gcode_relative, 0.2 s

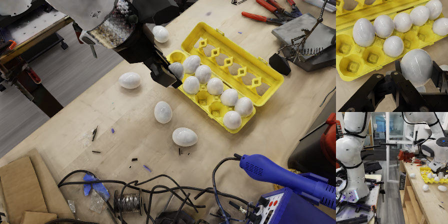R 645 86 121, 43 37 -82, 84 -49 22, 46. Camera 843 -155 554, -30 34 -89, 74 67 1

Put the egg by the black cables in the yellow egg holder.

G91 G1 X-3.8 Y12.9 Z-2.5 A7.3 B-1.8 C-4.2 S6.1
